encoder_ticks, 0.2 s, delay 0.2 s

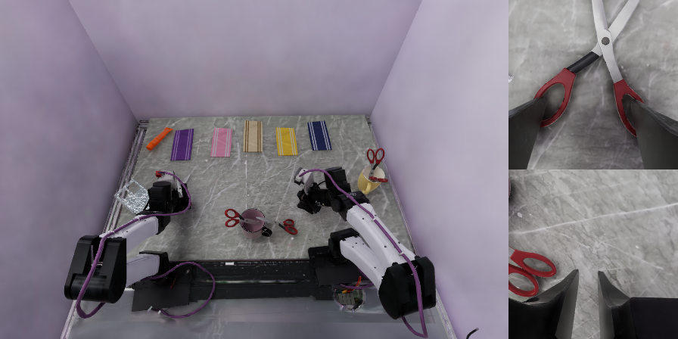R joints 8 44 23 -31 -32 -32, 184 -202 76, 45 60 -66, 79 -61 -2, 21. L joints -11 68 16 9 -11 -9, 274 278 21, 75 5 -66, 7 -100 0, 88. Camera -203 -2 923, 55 -4 -84, -11 -99 -2
2143,2544,2312,1690,1687,1685,21,1926,2817,2229,2146,1919,1941,88

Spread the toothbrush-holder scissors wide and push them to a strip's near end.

2079,2681,2387,1460,1497,1260,21,1926,2820,2230,2146,1919,1941,88
